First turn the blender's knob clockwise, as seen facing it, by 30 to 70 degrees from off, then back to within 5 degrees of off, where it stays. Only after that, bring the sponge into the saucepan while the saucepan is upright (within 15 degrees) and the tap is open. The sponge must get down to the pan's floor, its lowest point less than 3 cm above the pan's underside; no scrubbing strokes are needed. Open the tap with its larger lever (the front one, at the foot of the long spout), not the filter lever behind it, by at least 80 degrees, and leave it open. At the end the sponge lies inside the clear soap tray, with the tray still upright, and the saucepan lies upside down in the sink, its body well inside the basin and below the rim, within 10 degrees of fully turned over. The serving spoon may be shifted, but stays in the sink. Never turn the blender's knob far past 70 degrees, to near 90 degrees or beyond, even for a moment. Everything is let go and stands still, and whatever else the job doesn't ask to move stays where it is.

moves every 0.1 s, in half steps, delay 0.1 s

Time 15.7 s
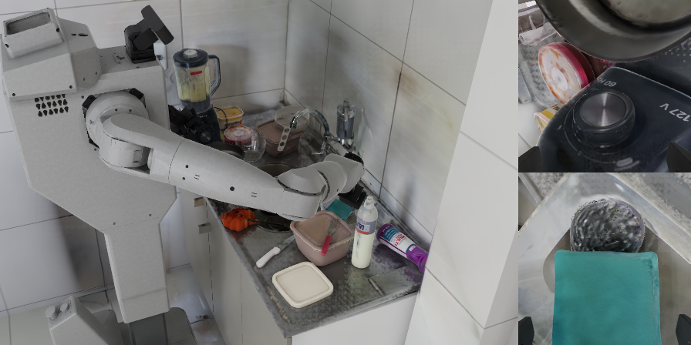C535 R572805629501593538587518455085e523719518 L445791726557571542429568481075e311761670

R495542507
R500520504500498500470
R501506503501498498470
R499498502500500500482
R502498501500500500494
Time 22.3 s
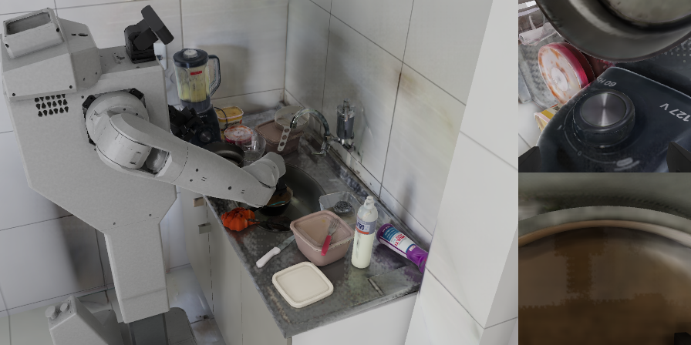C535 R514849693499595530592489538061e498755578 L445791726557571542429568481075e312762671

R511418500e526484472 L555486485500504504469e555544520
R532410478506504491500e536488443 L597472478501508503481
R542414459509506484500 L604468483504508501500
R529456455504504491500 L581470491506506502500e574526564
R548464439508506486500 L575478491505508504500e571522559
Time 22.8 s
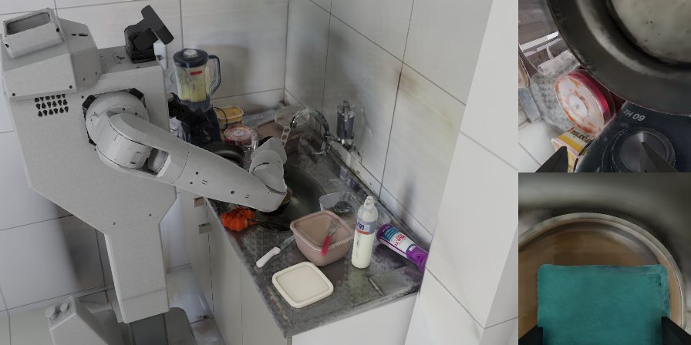C535 R517829691504594534591482537061e505752568 L459789721555573540425565484043e325770678

R537480455505506487500 L565484487504508506500
R539460440511504483500 L569488484502510505500
R534478453507504488500 L566482490505508504500
R545464436510504487500 L568490486503510508500
R536478452504504491500 L562494484504512510500
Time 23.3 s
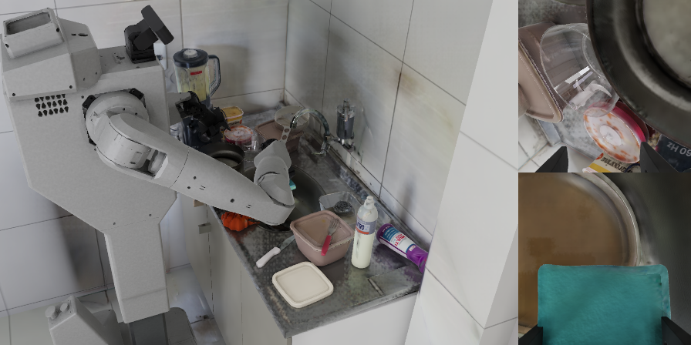C535 R526822681517590540589469533061e509751553 L474788716553576537420560490043e341774689

R546462439507504488500 L566496481504514510500
R536476458503504493500 L562496484505514509500
R543460446e527462442 L581508470505522515500
R567448428501500498500e536442432 L593522455506528524500
R583422421499496502500 L605538441506538533500e640508532
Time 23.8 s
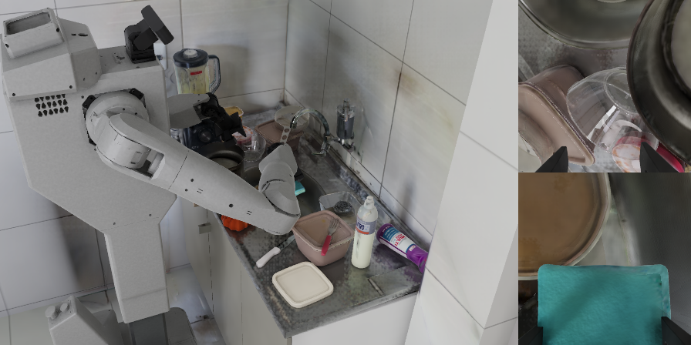C535 R533816669521588542588464531061e513746540 L488791708549582531414550503043e359776697

R604416412495496507500 L615548434509544538500e655506527
R602420416492496510500 L614562425511552543500e662502521
R594420421491496512500 L616574415511556548500e670500512
R593438418491498522500 L613584410512562552500e673496504
R599454419492500531500 L610590406511564554500e676492495
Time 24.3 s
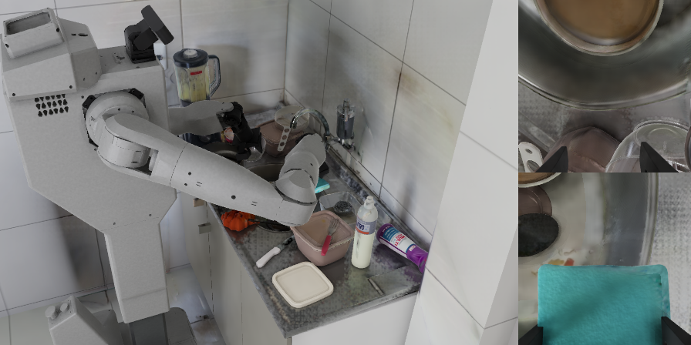C535 R553797648505593538589479539061e522728527 L504802697535590524409528529043e382777700

R601480424492508536500 L609594404512566556500e682488486
R593500434491512539500e503496519 L608598403511568558500e686484477
R568512454492510536500e500512532 L605596404512568556500e684480470
R545524473494508530500 L603592408511566554500e682474460
R512522492498502516500 L593580417510558549500e666470461
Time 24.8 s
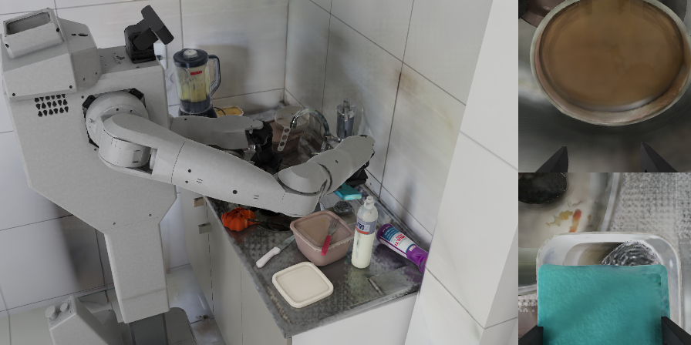C535 R573794632481593532594507533061e524722527 L516817684516597520418502557043e403776698

R499510504 L585568428509552542500e649468460
R493500506 L562540452506536528500e606474471
R497498503 L542514476505518515500e565482483
L521496496
L506490507
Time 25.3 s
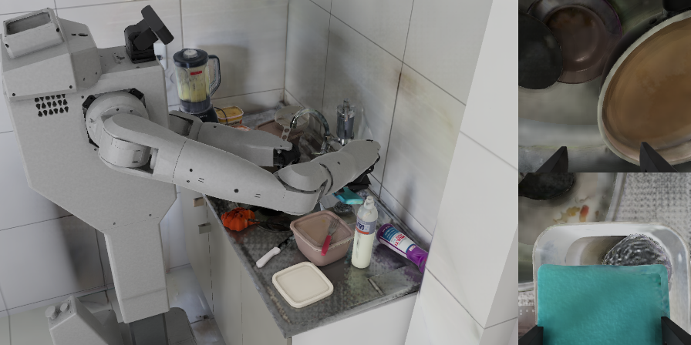C535 R574797632477592531594512533061e524723530 L528828672500598521437483576043e425772692

L497500507
L496502505
L496502505
hold
hold
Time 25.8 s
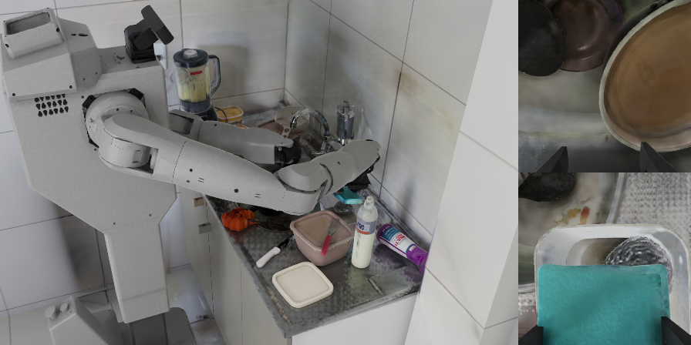C535 R573797632477592531593513533061e524723530 L529826673501598522437484576043e426772692

hold
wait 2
R503502493494500500500 L502520505500490500500
R507504488486498497500 L503536510498480499500
R509514484481496494500 L504556512498476499500
R511516489481496493500 L503564508498478499500e512498492
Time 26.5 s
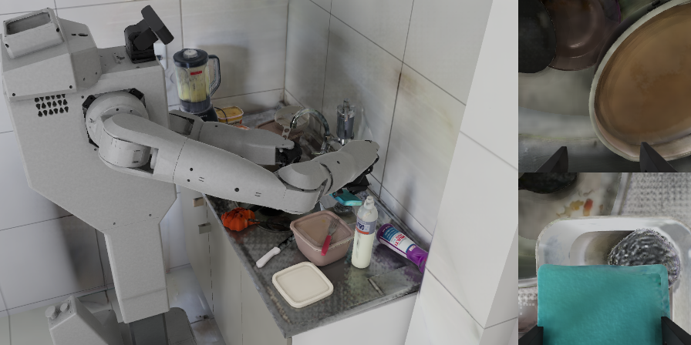C535 R573799630477594526593514534061e524723531 L529830676499598522430484569043e426772692

R508522497489498496500e495516517 L503558503500488500500e512494498
R504528501e490528513 L500548506
R499540502 L504530510
R492556493 L506522507
R493548495 L504512500
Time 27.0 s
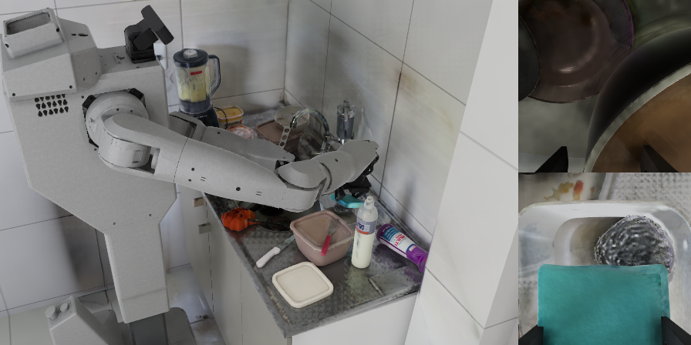C535 R575804630479596520593513533061e524725535 L527844678496598521425483563043e427773690

R498534499 L504502495
R500524500 L505498493e508490507
R500522500 L505500493e509490510
R497518501500500500515e492518503 L507496499498500499460
R496514499498500499515e494516500 L507492505498498499460
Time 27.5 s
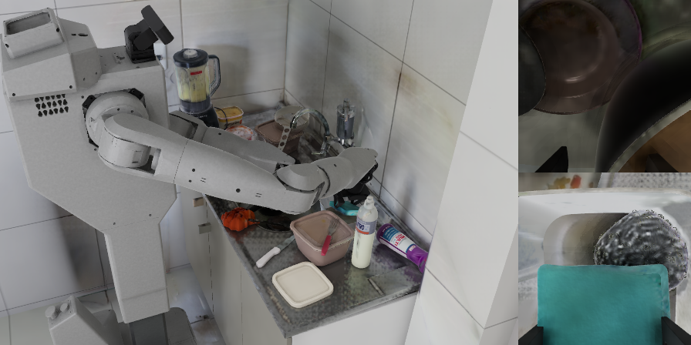C535 R575809630479596520593513533065e522728537 L528845676497598521425484564029e428772691

R491516496497500501511 L502498501500500500471
R496508499 L499502497500500500492
L498504495
L500502496
hold
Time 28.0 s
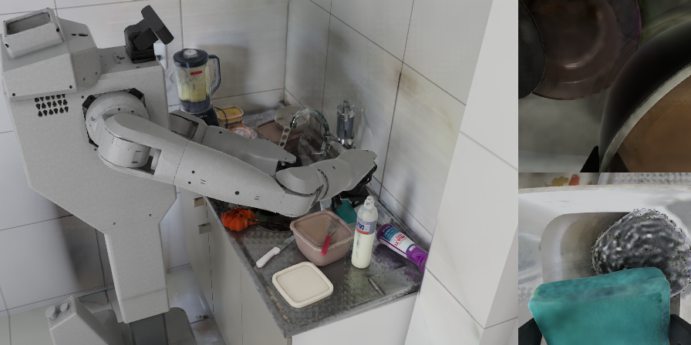C535 R575811630479596520593513533075e522730537 L528844678497598522425483564004e428772691

R501480498 L501480496
R501460498 L501460498
R499436497 L501434503496500490496
R501416498502502501500 L503414508492502482496
R474416500506512517485 L504408512485502468496e445478568
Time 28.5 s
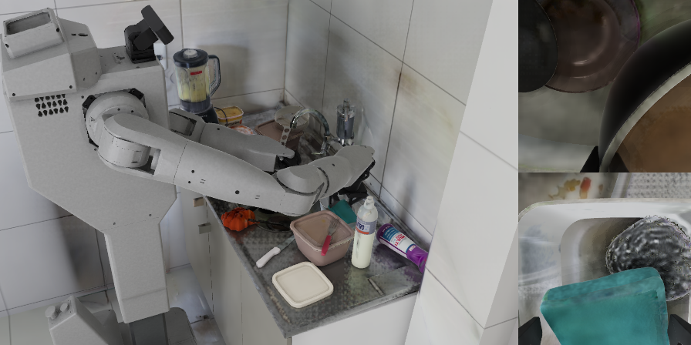C535 R572803630478596518593515534075e522728534 L529835675503599516424492565004e423770696

R445428504509520532485 L501414520479500460496e427478574
R419460502510524540491 L497420523477500456496
R408492500509524542500 L494426526477500456496
R403510496508526546500 L486442514476500458496
R405510496509526547500 L482444508476500458496
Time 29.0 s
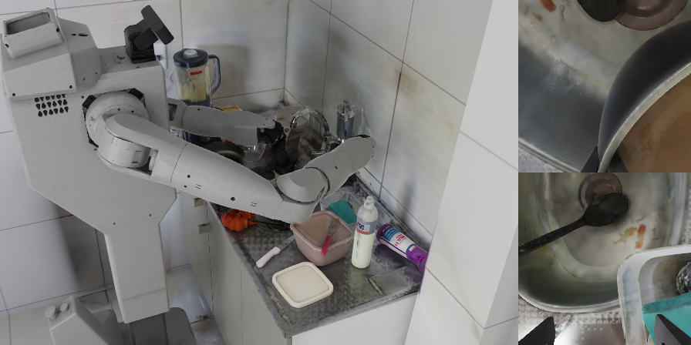C535 R557790633456584533590539519059e521728527 L533815677539592496429533562004e409766709

R410502499510526545500 L479438504478500459496
R416496501510526545500 L478430506478500459496
R416496499508524546500 L468426500476502458496
R417500497508524546500 L464418499475500455496
R424488496508526546500 L454420492476500458496
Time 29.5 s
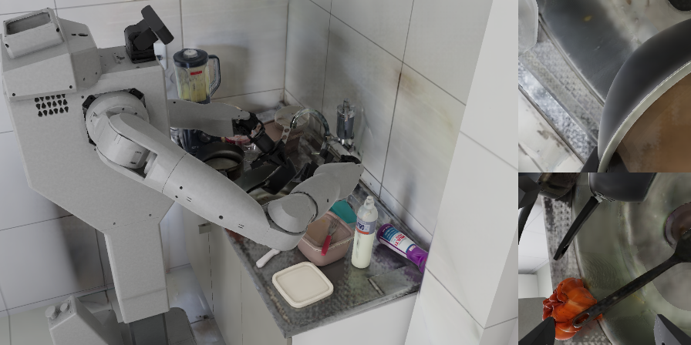C535 R534790635436559550570571506059e514739517 L529798676570567476450571550004e386764716

R432458503513532548500e488486439 L449422486476502458496
R431462501512532550500e478504437 L448420484474502457496
R422476497511532554500e464522438 L449420486474502457496e416488495
R422484497510528551500 L451424487475502460496e427494488
R425494494509524547500 L454426486477500461496
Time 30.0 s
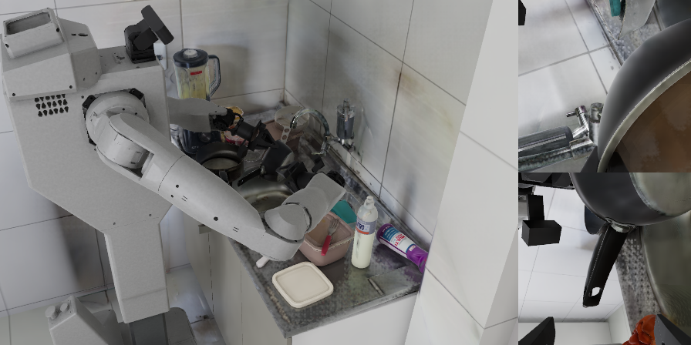C535 R520781637434528570540592501059e511739506 L519776674589528464483594531004e366759719

R440498493507520537500e477508461 L460438482480502468496
R456494497506516528500e493488469 L469446486483502472496
R486490497502508512500 L484468496491500484496
R510476502504504501500 L494486500
R510486502 L499494497
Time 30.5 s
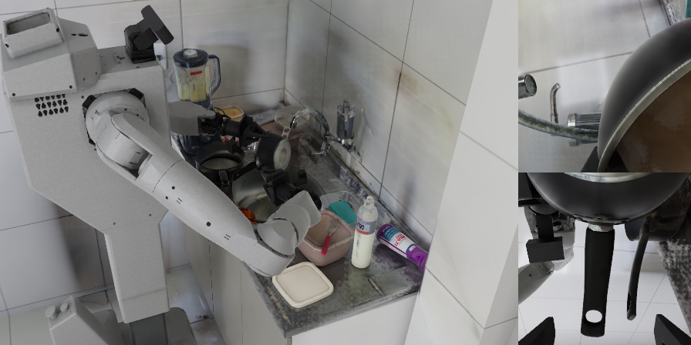C535 R507782637439508579515599501059e505742498 L512765671592503462504598517004e356759716

R504496500 L501490498
R504498500 L501488498
R503498497 L500490500
L502494501
hold
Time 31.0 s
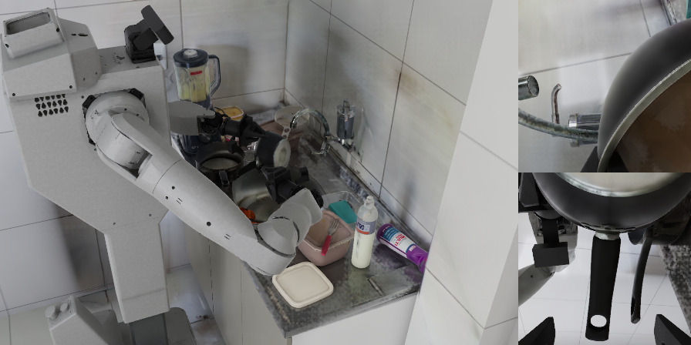C535 R508780637439508579516599502059e506742498 L512765671592502461505598517004e356759716

hold
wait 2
R484500517497502503500
R470502533493502506500
R450502551491502507500
R438502564491502507500e515506538
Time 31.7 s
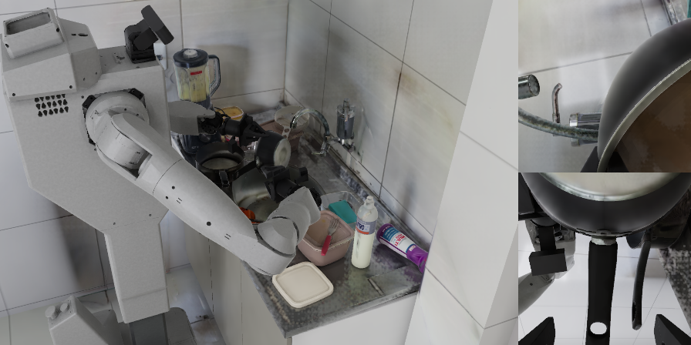C535 R507781640442510581514599497059e506742499 L512764671592502461505598517004e356759716

R441500561496498505500e516504541
R454500551
R475492542
R481498531
R487500516500500500460
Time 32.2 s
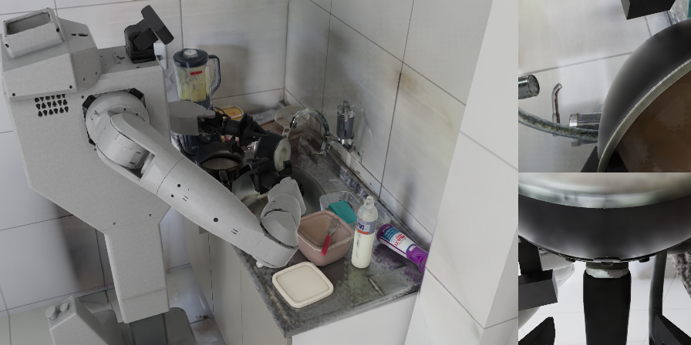C535 R495781652441511580511599495059e508744506 L512764671592502461505598517004e356759716

R495500507499500502460
R497502501499500502460
R497498501502500501474
R497498501502500501475
R497498501502500501475
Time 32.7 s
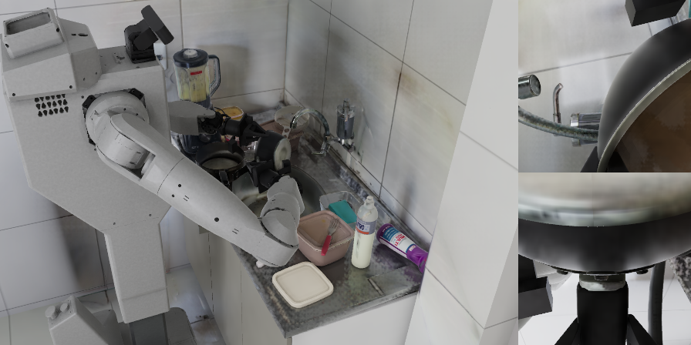C535 R494782653441512580512599493026e508744508 L512764671592502461505598517004e356759716

L500502500499500502536
L498502499499500502536
L498502499500500500528
R499496502 L498504499499500502508
R500496500 L500506500
R500496500 L499504502
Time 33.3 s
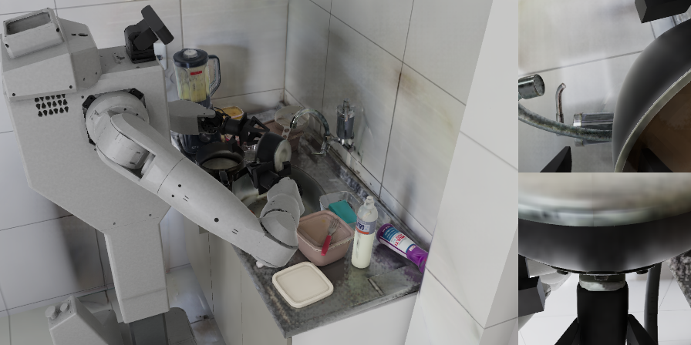C535 R494783653441512580511599493026e508745507 L512763671592501461506598517039e356759716

R500496500
R501496503 L477498508
L457494517
R507512503493498491490 L436494526
R507512503493498491490 L448508518
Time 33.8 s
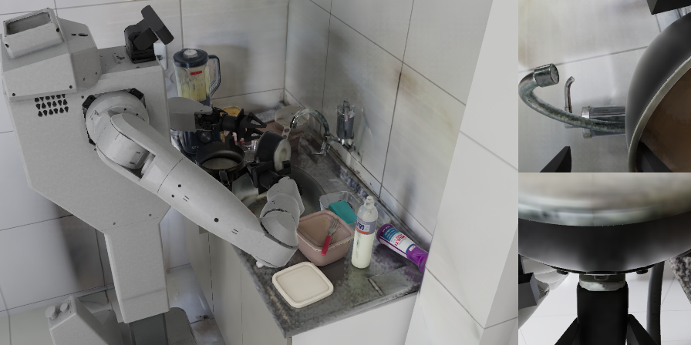C535 R494783653441512580512599493026e508745508 L508760674592500462507598517039e353755718

R513518505490498483490 L448506516
R507510505494500489490 L458502513
R511522511485498477490 L455492516
R507514509489498485490 L456504513
R515522512486496475490 L452510511
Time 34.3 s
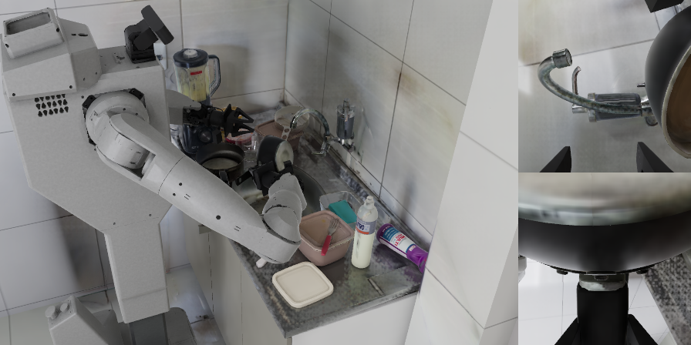C535 R497789653443528577525595484026e510742509 L498758679592500462507598517039e343742724

R511510511491498484490 L454506512
R516528513482498474490 L458504513
R509516510490498483490 L462508509
R514528514483496472490 L455508510
R519538518476496463490 L466508504
